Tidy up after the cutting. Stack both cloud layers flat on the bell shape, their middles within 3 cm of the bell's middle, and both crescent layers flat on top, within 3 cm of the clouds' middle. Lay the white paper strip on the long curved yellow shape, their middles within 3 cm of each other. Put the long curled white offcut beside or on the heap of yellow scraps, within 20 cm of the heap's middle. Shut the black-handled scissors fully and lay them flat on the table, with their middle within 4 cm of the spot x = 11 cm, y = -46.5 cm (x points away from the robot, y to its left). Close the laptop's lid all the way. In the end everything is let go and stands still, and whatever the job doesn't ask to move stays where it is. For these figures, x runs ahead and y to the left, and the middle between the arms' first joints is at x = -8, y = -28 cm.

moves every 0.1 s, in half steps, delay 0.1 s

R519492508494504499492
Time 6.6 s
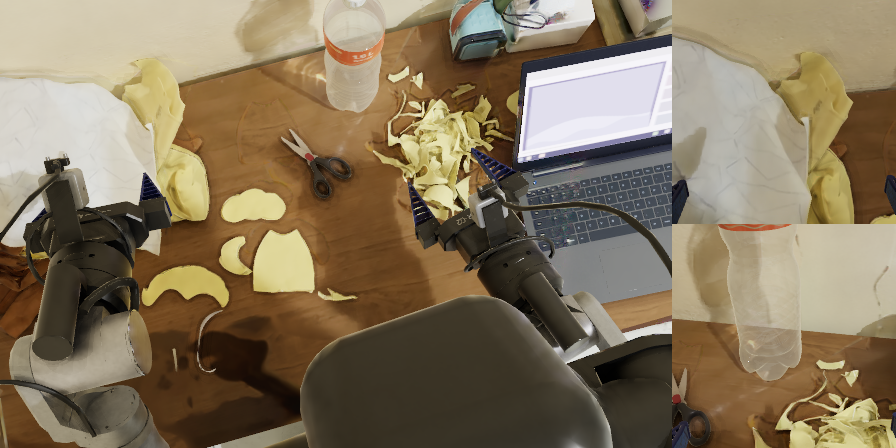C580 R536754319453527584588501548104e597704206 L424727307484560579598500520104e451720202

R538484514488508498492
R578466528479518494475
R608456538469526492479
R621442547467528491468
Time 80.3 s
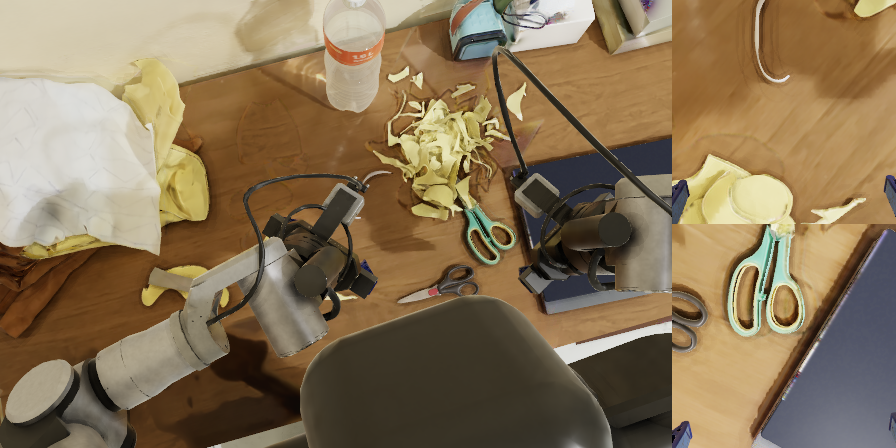C580 R574761292486598515572500569102e626644272 L497766293524590537584500446103e427702234

done
